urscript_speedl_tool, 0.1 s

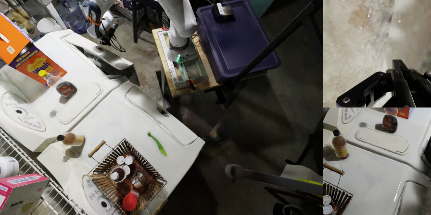R -408 996 792, 2 100 -1, -35 0 -94, 0. Camera 930, 0 96 27, 100 0 0

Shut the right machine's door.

speedl(in_tool([-0.011, 0.074, -0.002, 0.00, 0.00, 0.00]), a=5)
rq_move(255)
